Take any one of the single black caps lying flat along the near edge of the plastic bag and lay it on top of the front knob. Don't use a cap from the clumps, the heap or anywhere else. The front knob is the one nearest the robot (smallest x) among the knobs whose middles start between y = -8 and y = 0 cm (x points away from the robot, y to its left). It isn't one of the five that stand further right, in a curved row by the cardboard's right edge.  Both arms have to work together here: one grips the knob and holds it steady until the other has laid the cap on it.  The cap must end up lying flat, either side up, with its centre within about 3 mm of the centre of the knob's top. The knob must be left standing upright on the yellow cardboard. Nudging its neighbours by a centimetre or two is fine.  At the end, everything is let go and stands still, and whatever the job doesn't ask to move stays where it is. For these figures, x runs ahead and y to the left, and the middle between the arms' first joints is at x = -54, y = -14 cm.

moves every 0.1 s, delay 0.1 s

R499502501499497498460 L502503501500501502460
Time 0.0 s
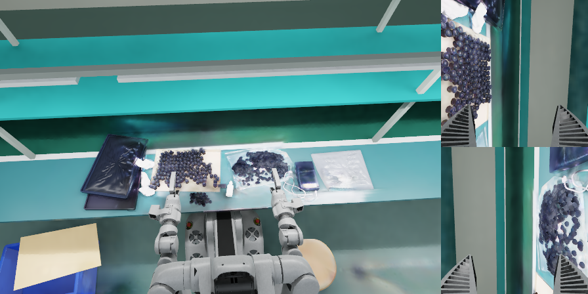C558 R562792384495538592502593462119e536796235 L440788378497535594497406535119e460798224

R497505502499495497460 L503505501501502504460
R492510506497489492460e554522509 L507513502501505509460e467492483
R489515508495483488460e577526517 L510521503501507513460e455490480
R488520512494476483460 L515530505501510519467
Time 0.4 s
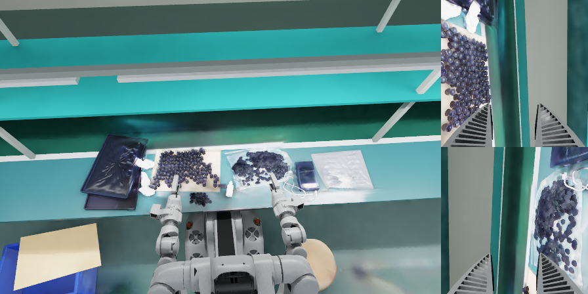C558 R560796385488542590513590459055e551800238 L441790380498532595506405532054e453796221

R485525514493472480482 L518535506502513522491
R485531514492468476500e634476550 L522538506502515524500
R486533515491466473500e616462566 L521540506502514526500
R486533516491464473500e594451579 L522539507503514526500
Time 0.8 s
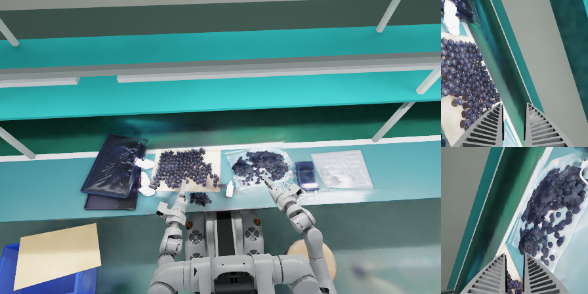C558 R554805388470554579543581461025e590802249 L447800382504529596536410525032e441793216

R489531517492465474500 L522539507503515525500
R493528518493467475500 L520539508503515525500
R495524520494468475500e536429589 L519537509503515525500
R499517525496469476500e505453594 L517535510503514525500
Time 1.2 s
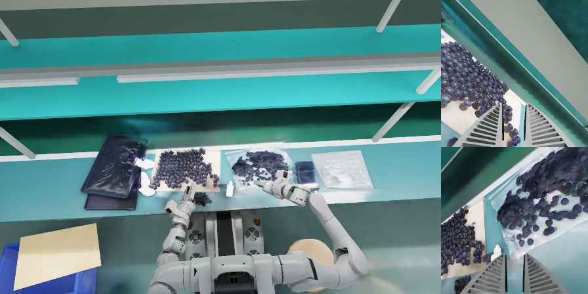C558 R545823390458577549582555483025e619782281 L455816385513527595570429511032e429792219

R501515529496467475500e477474600 L517534511504514525500
R497517530494463474500e461474607 L515533511505514525500
R491519530494458472500e446467612 L513533511504513524500
R493517531495458471500e435465606 L511529511504512521500
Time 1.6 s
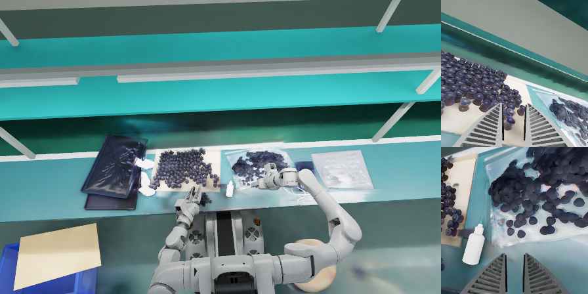C558 R542838392466591523594532513025e616772311 L463833389523530593592462489032e416793229

R496514531495459472500e434448598 L509525511504511519500
R496506530497466477500e444435580 L506521510503509517500
R498499527498473481500e451433560 L505518509503508515500
R499494525499480486500e459446541 L504513508502506511500
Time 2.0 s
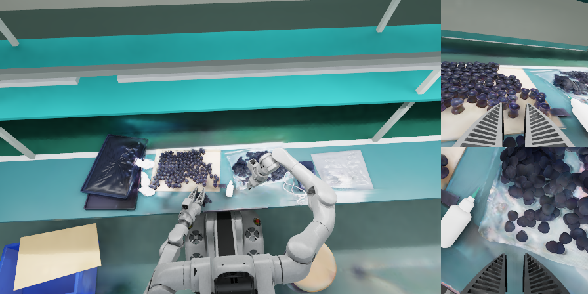C558 R540849395485599504587511548025e600762337 L467842392528533590596485476032e410793238

R495491521500486491500e465463527 L502511507502505509500
R492494512500492496500 L501507505502504506500
R494498506500495498500 L501504504501502504500
L501501502
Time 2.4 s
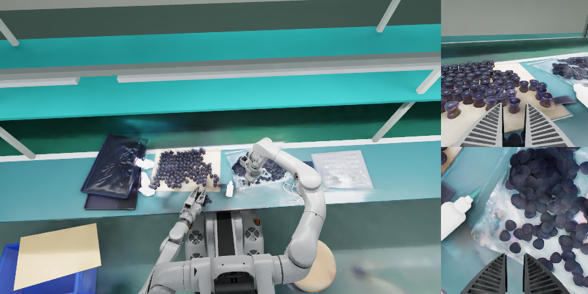C558 R540850401499600500575500566025e586747348 L468848395530534589595498468032e407794244

Re498492502
Re500492502
R497495504
R497497501
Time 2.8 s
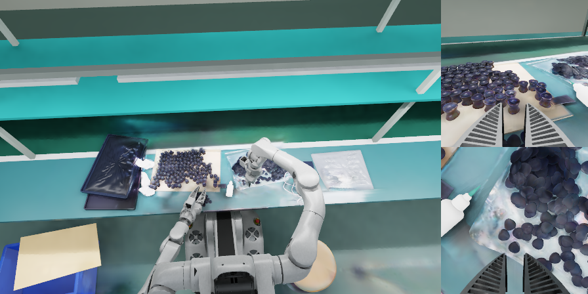C558 R541850402500600500575500567025e585745349 L468848395530534589595499468032e407794244

R498499500
hold
hold
hold
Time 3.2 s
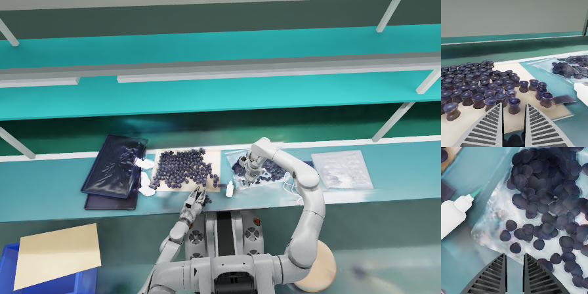C558 R540850401500600500575500567025e585745349 L468848395530534589595500468032e407794244

hold
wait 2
R499501502 L500501501
R497503504 L501502502
R497506504 L501505505
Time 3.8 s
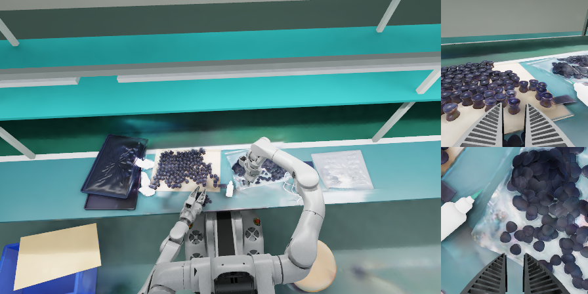C558 R539850402500600500574500567025e585745349 L468848395530534589595500468032e407794245

R497508503e494491503 L501506508
R499510500e496488503 L502505510
R495501507 L503504511
R497502504 L503503511
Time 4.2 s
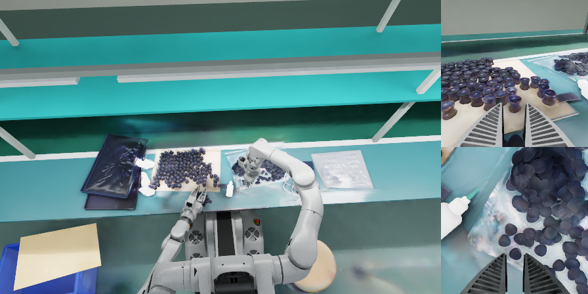C558 R539853403500600500574500567025e583743350 L469851398530535589595500468032e408795248

R500505500 L503502510
R501505500e498490502 L503501509
R501506499e497487502 L503500507
R497499504 L503499505
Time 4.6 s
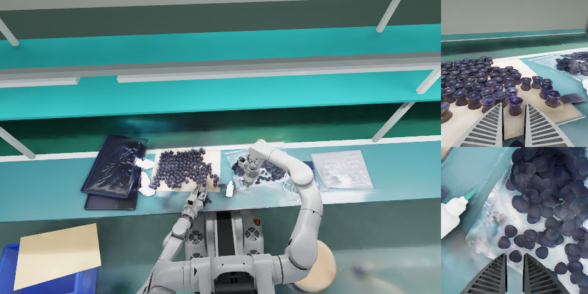C558 R539855402500600499574500567025e583741351 L469853401530535589595500468032e409797251

R500500500 L500500500
R500500500 L500500500
hold
hold
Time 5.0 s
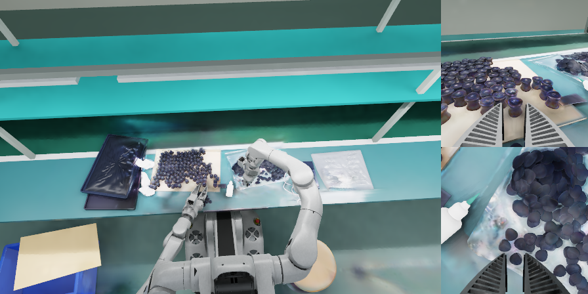C558 R538854403500600500574500567025e582742351 L470853402530535589595500468032e409797251

hold
hold
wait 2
R500502498 L501499501
R501503498 L501499501
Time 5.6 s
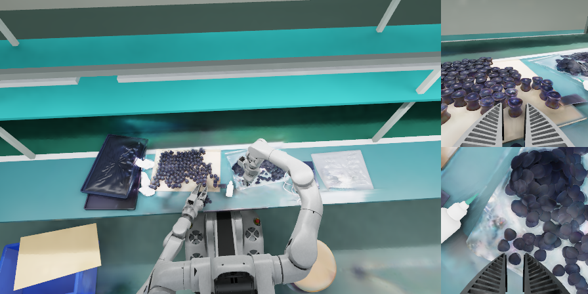C558 R538854404500600500574500567025e582742351 L470853402530534589595500468032e409798251

R501503499 L501499501
R500502500e498488502 L501499501
R500502500e497486503
R500500500 L500500500
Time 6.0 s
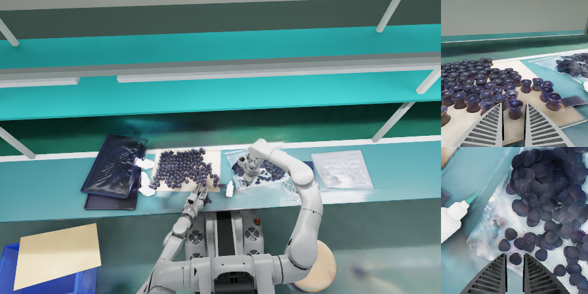C558 R538855403500600500575500567025e582742351 L470853402530534589595500468032e409798252

R500500500
R503503498
R502501500
hold
